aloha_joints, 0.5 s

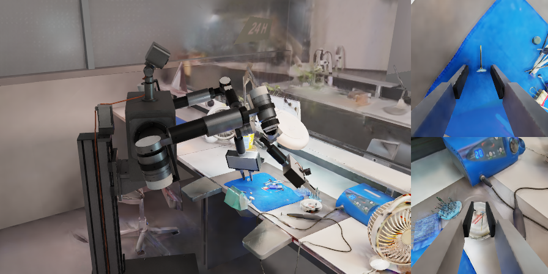R joints 12 97 -31 -72 64 70 108, 723 -132 89, 69 -21 -69, -29 -96 -1, 16. L joints -12 87 26 -93 95 -81 32, 518 153 21, 27 29 -92, 84 -54 8, 31. Torso joints 492. Base. Camera 56 -1515 861, 14 93 -34, 99 -15 0
[-0.216, 1.521, 0.447, -1.627, 1.665, -1.415, 0.552, 0.38, 0.214, 1.700, -0.538, -1.252, 1.118, 1.230, 1.882, 0.20, 0.492, 0.000, 0.000, 0.000]

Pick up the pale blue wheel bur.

[-0.213, 1.523, 0.449, -1.624, 1.668, -1.415, 0.552, 0.09, 0.214, 1.700, -0.538, -1.252, 1.118, 1.230, 1.882, 0.20, 0.492, 0.000, 0.000, 0.001]
